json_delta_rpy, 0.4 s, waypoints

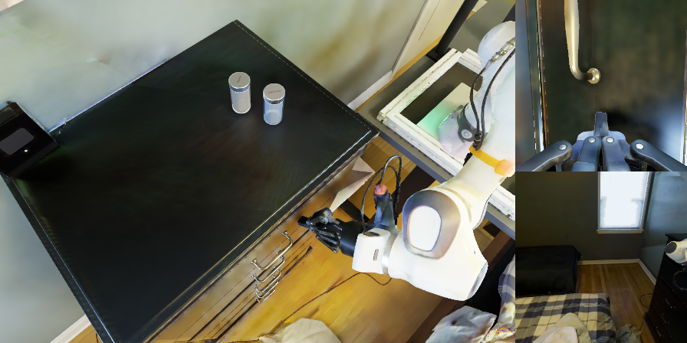R 599 -112 -114, 22 -81 -54, 0 -55 83, 0. Camera 831 -2 616, -29 -34 -89, -75 66 -1

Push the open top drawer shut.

{"arm": {"position": {"x": -3.9, "y": -11.7, "z": 10.5}, "rotation": {"roll": -1.0, "pitch": 0.3, "yaw": 0.5}}}
